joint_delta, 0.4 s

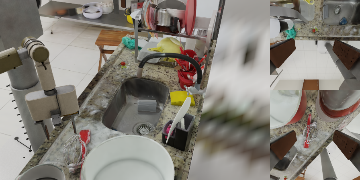R joints 8 38 -107 -89 -95 -70, 476 -383 213, 8 -6 -99, -81 -58 -3, 84. L joints -30 38 -105 -115 107 -56, 408 371 360, -1 -1 -100, -2 -100 1, 84. Camera 921 -913 912, -25 74 -62, 95 32 0

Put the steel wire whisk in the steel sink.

R424496487422541684500
